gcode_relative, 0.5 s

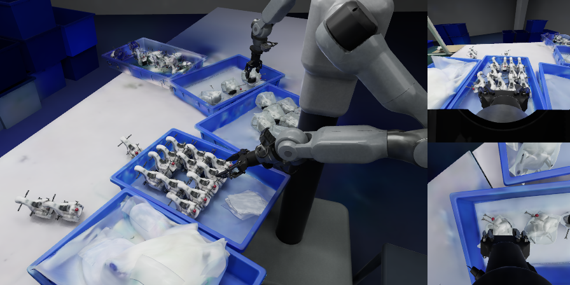R 345 -667 49, 11 -9 -99, 60 80 0, 64. L 286 223 150, 78 -11 -61, -15 -99 -1, 89. Camera 90 1039 923, 21 -76 -62, -96 -28 1

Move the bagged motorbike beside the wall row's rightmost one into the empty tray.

T1 G91 G1 X0.2 Y-0.4 Z-10.3 A0.0 B0.0 C0.0 S22.6
